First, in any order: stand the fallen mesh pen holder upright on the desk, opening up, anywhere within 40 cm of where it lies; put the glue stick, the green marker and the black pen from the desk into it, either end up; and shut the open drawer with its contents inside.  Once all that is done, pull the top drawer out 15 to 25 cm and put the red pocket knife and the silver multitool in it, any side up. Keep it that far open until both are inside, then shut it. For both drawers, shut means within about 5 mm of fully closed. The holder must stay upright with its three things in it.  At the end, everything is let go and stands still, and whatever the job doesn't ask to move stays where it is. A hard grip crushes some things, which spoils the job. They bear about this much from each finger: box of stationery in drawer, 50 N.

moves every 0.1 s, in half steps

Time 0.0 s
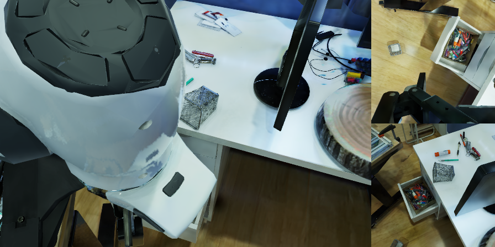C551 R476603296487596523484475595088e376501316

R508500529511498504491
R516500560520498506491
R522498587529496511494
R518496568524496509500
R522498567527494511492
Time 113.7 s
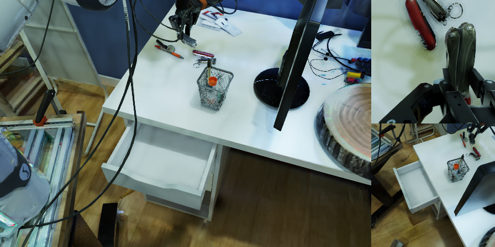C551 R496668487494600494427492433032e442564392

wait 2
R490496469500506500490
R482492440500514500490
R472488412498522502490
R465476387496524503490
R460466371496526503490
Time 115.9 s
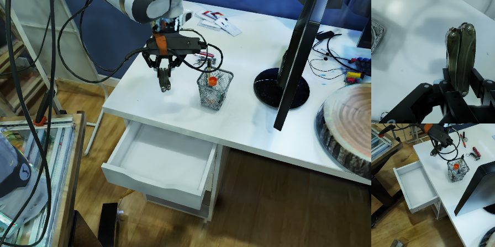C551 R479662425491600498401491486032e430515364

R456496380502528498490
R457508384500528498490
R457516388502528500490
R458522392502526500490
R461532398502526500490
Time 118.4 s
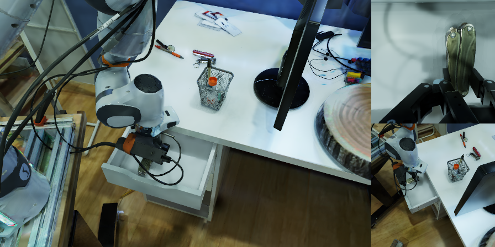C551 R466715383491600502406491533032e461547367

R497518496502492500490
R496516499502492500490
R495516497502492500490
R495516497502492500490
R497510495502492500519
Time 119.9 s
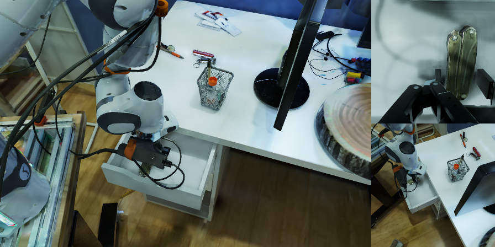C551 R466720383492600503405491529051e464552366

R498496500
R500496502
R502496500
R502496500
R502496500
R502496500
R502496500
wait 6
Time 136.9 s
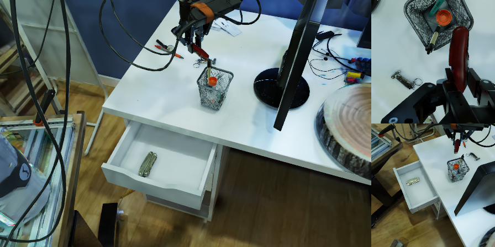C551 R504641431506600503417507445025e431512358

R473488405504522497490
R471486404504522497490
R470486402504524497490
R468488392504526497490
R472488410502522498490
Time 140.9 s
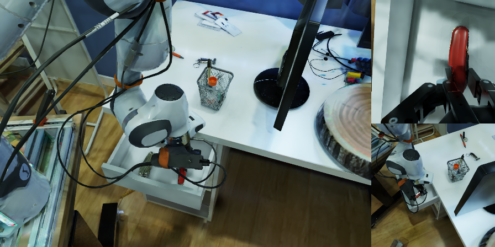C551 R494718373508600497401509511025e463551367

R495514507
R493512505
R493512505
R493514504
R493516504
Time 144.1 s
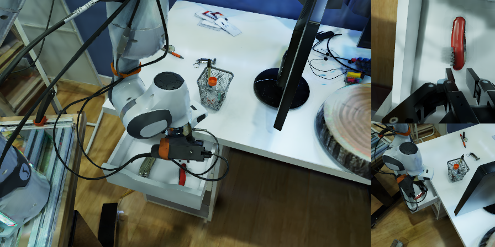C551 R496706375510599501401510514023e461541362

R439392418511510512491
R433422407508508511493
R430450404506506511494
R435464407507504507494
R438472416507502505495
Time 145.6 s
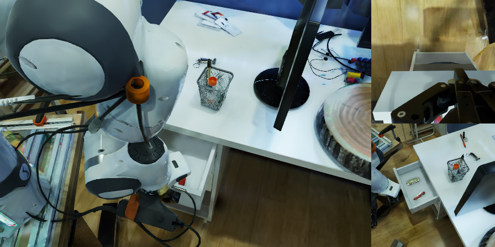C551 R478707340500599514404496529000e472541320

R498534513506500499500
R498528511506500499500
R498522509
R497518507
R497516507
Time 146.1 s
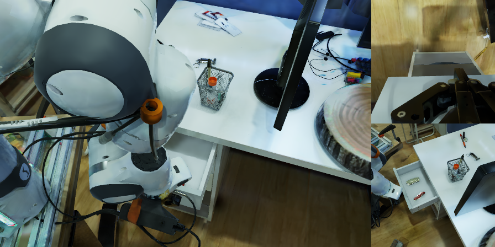C551 R478713341500599515405496530000e475548319

R497514507506498499500
R495512507
R497506505
R495500505
R495496505
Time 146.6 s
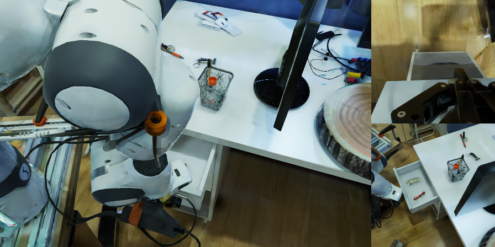C551 R478716341500599516405495530000e476551318

R495492507
R495492507
R495492505
R495492503
R492492502
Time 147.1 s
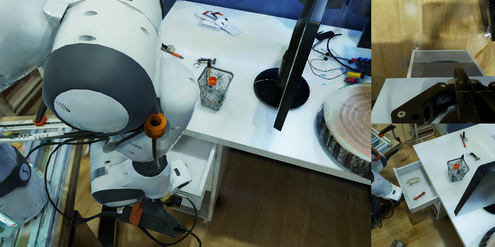C551 R479715342501598517404495529000e476551318

R492494500
R494494499
R496496501
hold
hold
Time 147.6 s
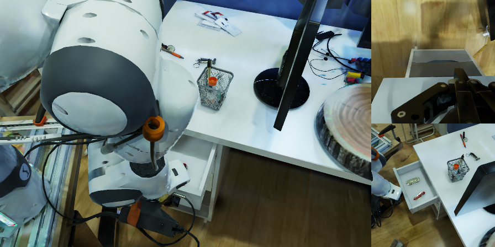C551 R478715342501598518404495529000e476551317

hold
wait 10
R508504519
R518506539
R527510566506502501500
R535516585515504501500
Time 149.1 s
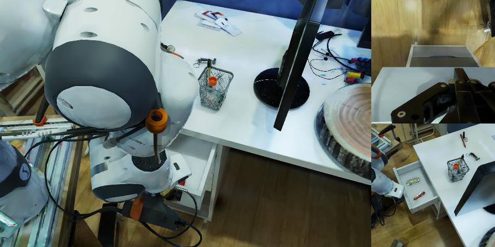C551 R479714346501598519404496528000e476550319

R529518576517504503500
R533524585523504502500
R538528597531504500500
R534528591531504500500
R538532598533504502500
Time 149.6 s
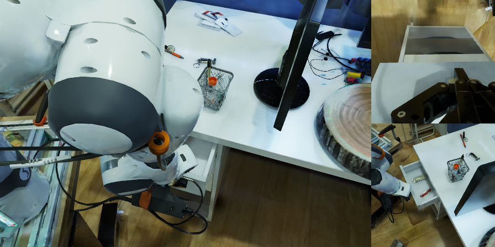C551 R484714360501595531404493527000e477555313

R539534602533504502500
R538534597531504502500
R539534602533504502500
R540534608535504501500
R538532598533504500500
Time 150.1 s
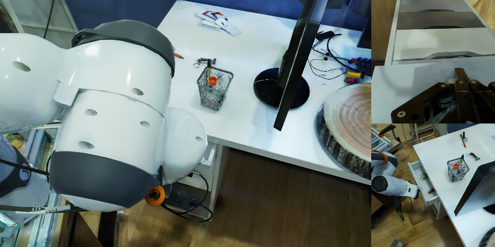C551 R488717373501589545404488526000e477565303

R538530598531504500500
R535530595526502499500
R533526581520502498500
R529524576516502499500
R525520566510502500500
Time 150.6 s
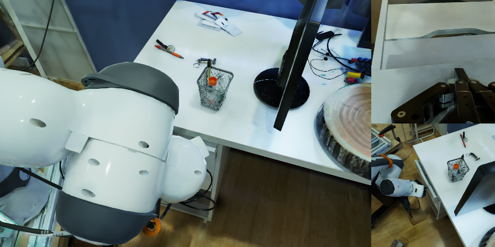C551 R492719387502582557404485525000e477576298

R524518558508500500500
R519516545
R518516539
R516516538
R516516538
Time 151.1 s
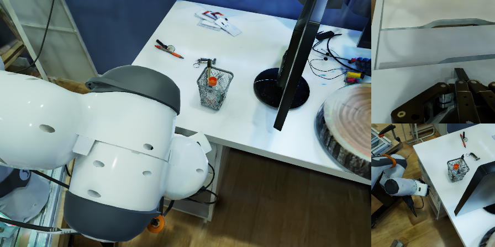C551 R494719392502581558404485524000e478579300

R518516537
R518516539
R516516540
R515516534501506504500
R514516528501506504500
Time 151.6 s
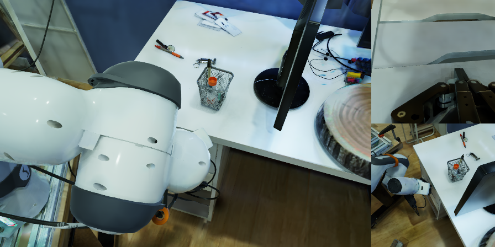C551 R495719395502581559404486523000e478579302

R511516522501506504500
R510516518501506504500
R510516518501506504500
R510516518501506504500
R510514518
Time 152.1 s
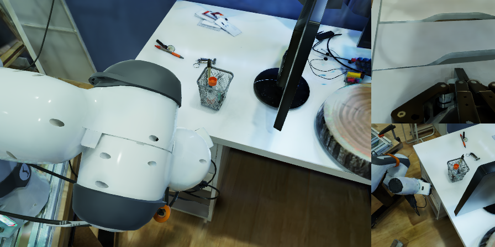C551 R496719395502581558404485524000e479580303

R508512519
R508512519
R498502492496502501514
R491494463490502502507
R487490458488502502500
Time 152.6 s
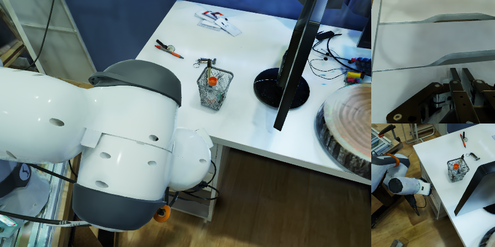C551 R495719394502582558404485524009e479578303

R480478433482502502509
R475466415478502500514
R475462417478502500511
R472448410472502502524
R471436404465504501523
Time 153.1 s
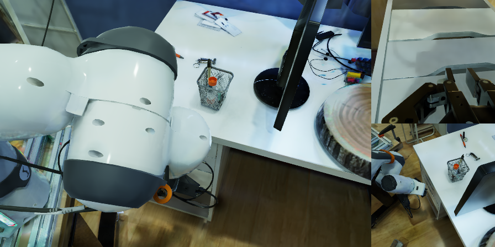C551 R492716385501586550404486525024e478568305

R468426402462504502540
R468418402459502500533
R478432429469502500524
R486452450480502500514
R489472467488502500505
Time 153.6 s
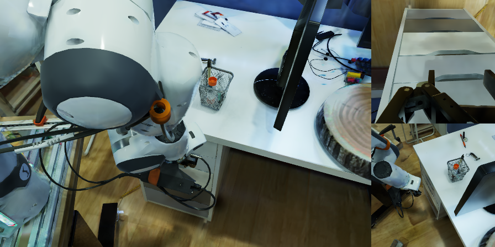C551 R489705373501594534404492527066e474547317

R490490471492504502500
R491500475495504503500
R494502479495504503500
R497500486
R498498492
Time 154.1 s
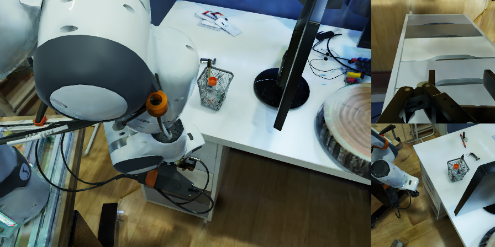C551 R488704369501595532405492529066e474545318

hold
hold
hold
hold
hold
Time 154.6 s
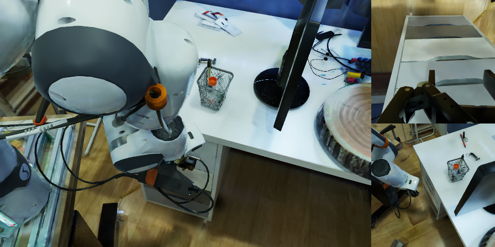C551 R488704369501595531405491529066e473544319

hold
hold
hold
hold
hold
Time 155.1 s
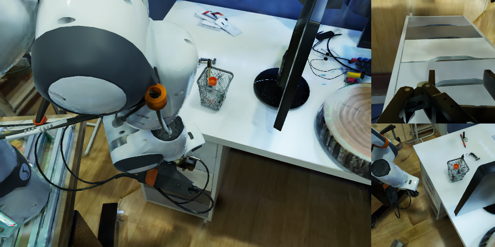C551 R488704369501595531405491529066e473544319

hold
hold
hold
hold
hold
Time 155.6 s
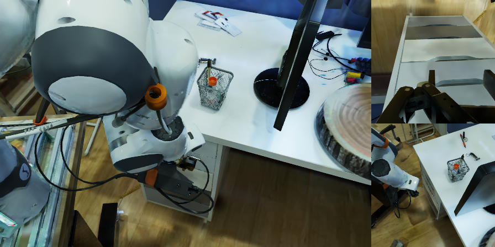C551 R488704369501595531405491529066e473544319

done
